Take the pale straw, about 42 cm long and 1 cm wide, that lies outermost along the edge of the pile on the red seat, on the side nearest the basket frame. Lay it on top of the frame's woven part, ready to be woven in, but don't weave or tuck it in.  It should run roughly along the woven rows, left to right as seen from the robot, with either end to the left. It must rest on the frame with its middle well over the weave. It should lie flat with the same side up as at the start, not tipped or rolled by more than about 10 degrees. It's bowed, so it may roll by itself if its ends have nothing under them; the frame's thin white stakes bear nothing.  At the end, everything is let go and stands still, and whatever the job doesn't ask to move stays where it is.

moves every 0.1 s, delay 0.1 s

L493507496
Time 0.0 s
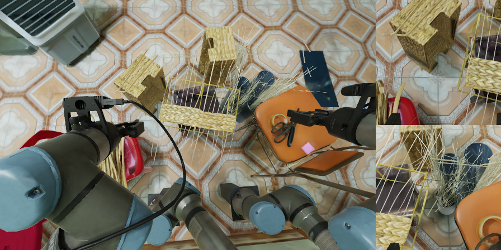C577 R596610283495587549600503506088 L456612271497588546600499508087

L486514492
L472529484497500500492
L463540479495499499492
L457550475491499499480
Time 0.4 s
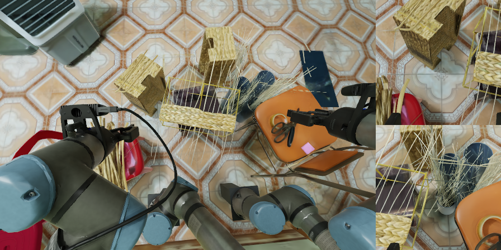C577 R596610283495587549600503506088 L450618268497589545600500508083

L457554474490498499488
L460557475487498499473
L462559475486498499484
L466562478484498499470
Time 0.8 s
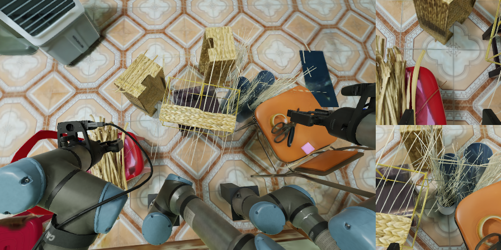C577 R596610283495587549600503506088 L435638258497595532599499510059

L468564479484498499485
L472566482485498498474
L475567483486498498486
L479569486488498499485
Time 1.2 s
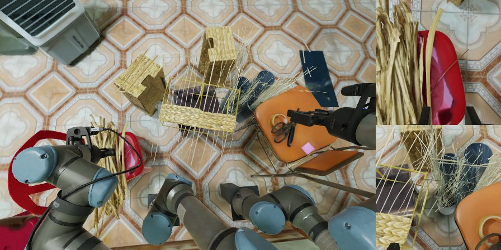C577 R596610283495587549600503506088 L424662251499599513599499513030

L482570488490499499500
L487572491493499499500
L490572492496500499500
L494566495
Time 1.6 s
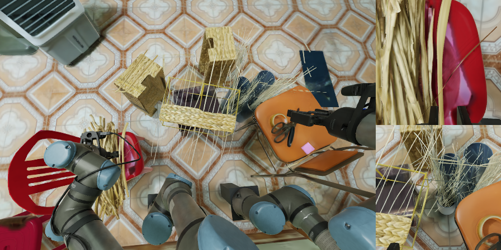C577 R596610283495587549600503506088 L417688247500600501599500514020

L495559496
L498543498
L499531498
L499514500
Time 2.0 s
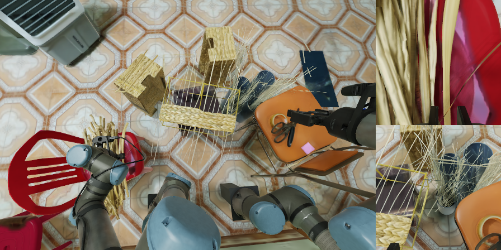C577 R596610283495587549600503506088 L416709245500600500599500514020

L499506500
hold
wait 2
L500507499499499501500
L501514498
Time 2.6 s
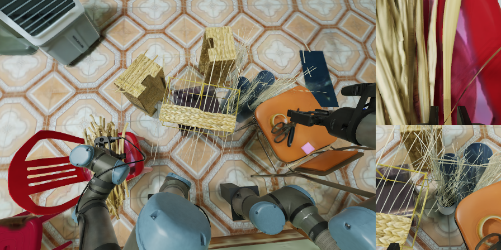C577 R596610283495587549600503506088 L416710245500600500599500514020

L502520498
L502520498500499500500
L501517498
L501513499
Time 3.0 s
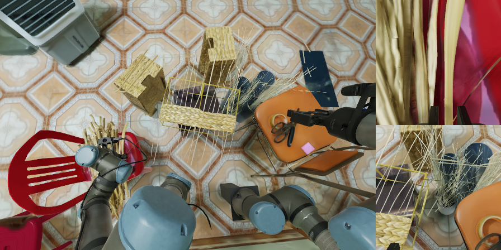C577 R596610283495587549600503506088 L416717245499600499599501515021

L501508500
L501505500
L501503500500500500479
L501502500500500500479
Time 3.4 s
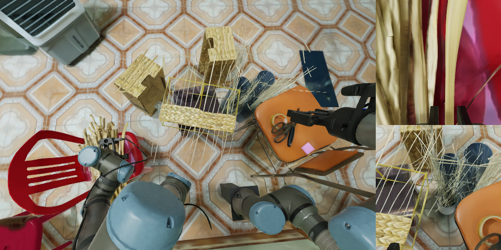C577 R596610283495587549600503506088 L416719244499600499599501516020

L501501500500500500480
L501501500500500500492
L501501500500500500492
L501501500500500500492
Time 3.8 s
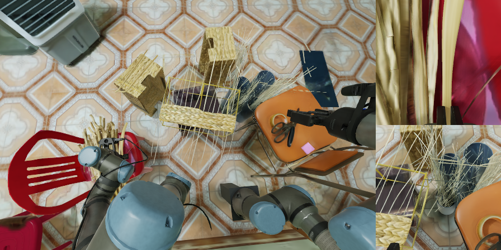C577 R596610283495587549600503506088 L416720245499600499599501516008

L501493500
L501486500
L500469500
L499458500
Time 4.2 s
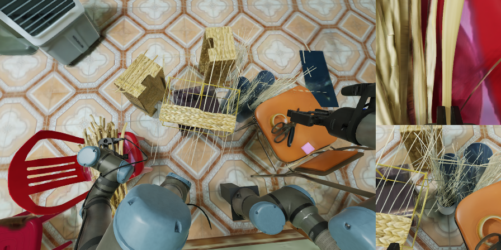C577 R596610283495587549600503506088 L416717244500600499599500516008

L499440500
L499431500
L500423502
L502422503
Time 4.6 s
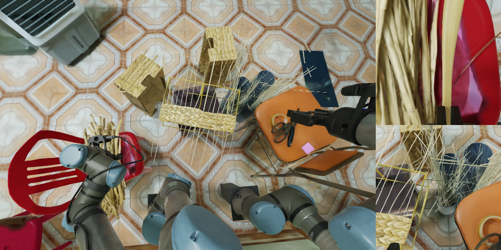C577 R596610283495587549600503506088 L417695244500600499599500516008

L518428510500502500492
L533435517500505500492
L550453525500514500492
L555464527501521500492
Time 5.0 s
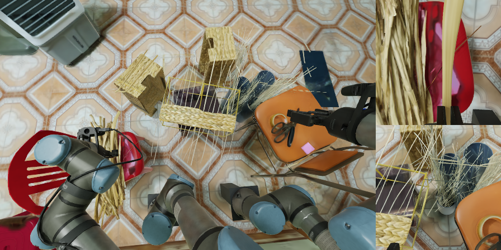C577 R596610283495587549600503506088 L424670249500600499599500512008

L559479529501528500492
L559484530501530500492
L559492530500533500492
L558494529500534500492
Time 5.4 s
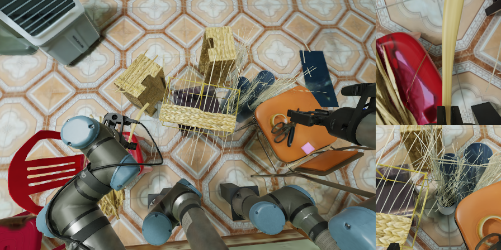C577 R596610283495587549600503506088 L446662259500600500597500477008

L557497528500535500492
L557498528500536500492
L556500528500536500492
L556500528500537500492
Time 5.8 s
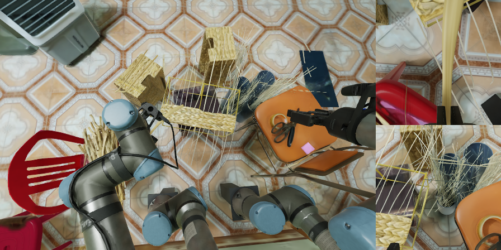C577 R596610283495587549600503506088 L467661269500600500578500437008

L556501529501536500492
L557502529501536500492
L558504529500535500492
L558504529500535500492
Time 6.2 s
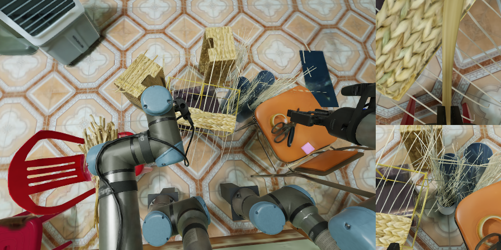C577 R596610283495587549600503506088 L487662280500600500541500409008

L559506530500532500492
L560508530500530499492
L556512528500524499492
L549514524500520499492
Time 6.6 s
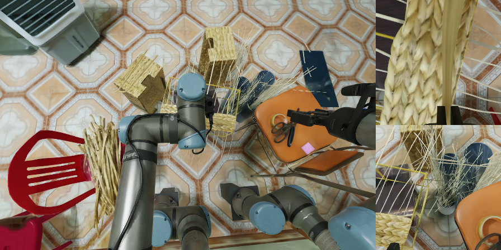C577 R596610283495587549600503506088 L509665291500600500502500400008

L534513517501512500492
L524511512500508500492
L511506506
L505502503
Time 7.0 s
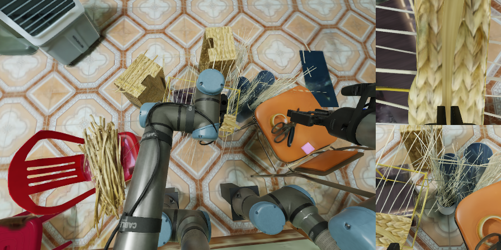C577 R596610283495587549600503506088 L521669297500600500487500401008

hold
hold
L500506502
L501514504501499500492
L501521503
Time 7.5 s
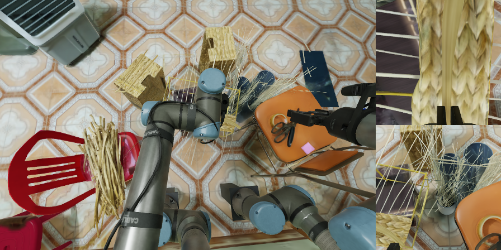C577 R596610283495587549600503506088 L521670298500600500486500401008

L501522502
L500517500
L500513500
L500508499
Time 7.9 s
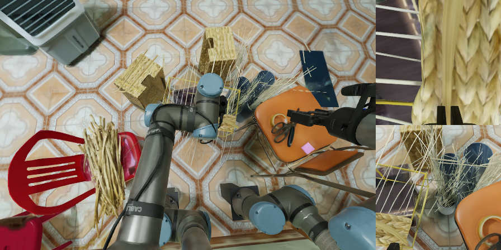C577 R596610283495587549600503506088 L522677299500600501487501401008

L500507499
L500504499500500501516
L500503499500500501516
L500502499500500500516
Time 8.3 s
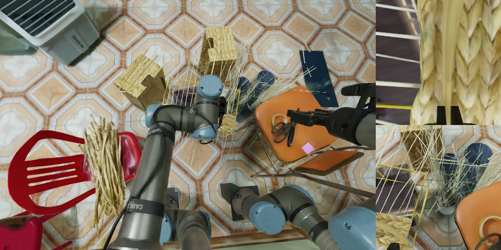C577 R596610283495587549600503506088 L522679299500600501487501401013

L499502499499500500506
hold
hold
hold
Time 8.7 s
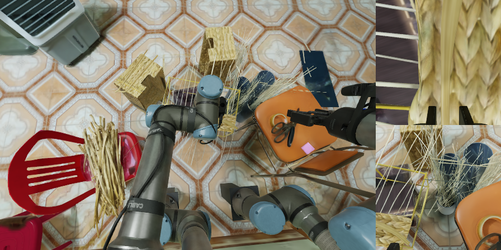C577 R596610283495587549600503506088 L522679298500600500487500401024

hold
L500494500500499500510
L500488500500499500510
L500470500500500500527
L500457500500500500518
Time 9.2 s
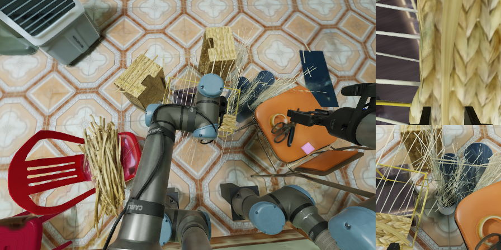C577 R596610283495587549600503506088 L522676298500600500487500401035

L500441500500500500534
L500436499500500500521
L500437500501500500534
L500443499501500500522
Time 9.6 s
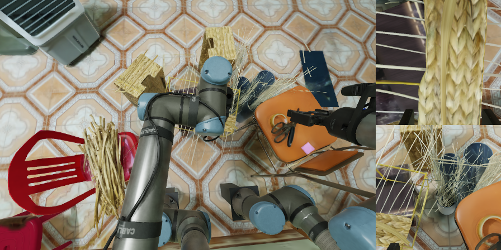C577 R596610283495587549600503506088 L522656298500600500487500401068

L500461500500500500517
L500473499500500500505
L500490500
L500495499
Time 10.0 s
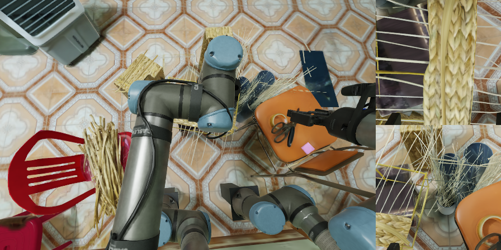C577 R596610283495587549600503506088 L522642298500600501487500401087

hold
hold
hold
hold
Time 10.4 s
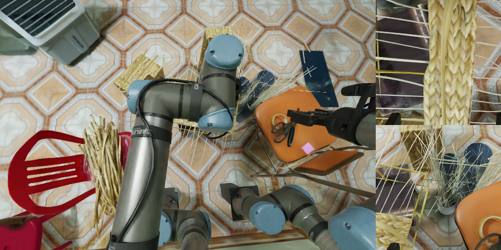C577 R596610283495587549600503506088 L522642298500600501487501401087

hold
hold
hold
hold
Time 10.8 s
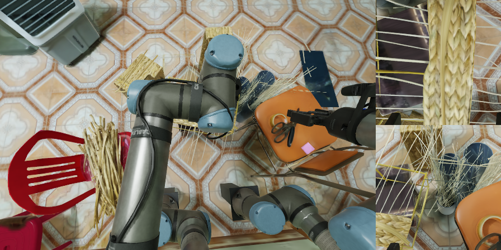C577 R596610283495587549600503506088 L522642298500600501488501401087

hold
hold
hold
hold
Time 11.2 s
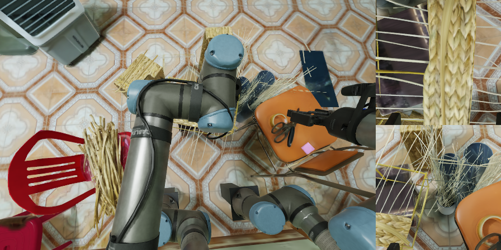C577 R596610283495587549600503506088 L522642298500600501487501401087

done
